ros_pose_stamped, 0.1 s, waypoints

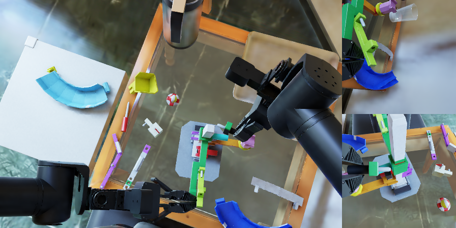R 348 -108 171, -43 22 -88, 87 -15 -46, 15. L 151 -44 157, 23 -87 -43, -97 -26 0, 0. Camera 172 16 1086, 18 6 -98, 31 -95 0
right_pose: {position: {x: 0.3481, y: -0.1077, z: 0.1712}, orientation: {x: -0.752, y: -0.611, z: 0.101, w: 0.225}}
right_gripper: {position: 0.0147}
left_pose: {position: {x: 0.1513, y: -0.0438, z: 0.1566}, orientation: {x: 0.670, y: -0.515, z: 0.424, w: 0.326}}
left_gripper: {position: 0.0000}

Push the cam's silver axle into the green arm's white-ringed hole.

right_pose: {position: {x: 0.3467, y: -0.1204, z: 0.1702}, orientation: {x: -0.752, y: -0.612, z: 0.112, w: 0.219}}
right_gripper: {position: 0.0000}
left_pose: {position: {x: 0.1520, y: -0.0436, z: 0.1567}, orientation: {x: 0.670, y: -0.515, z: 0.424, w: 0.326}}
left_gripper: {position: 0.0005}
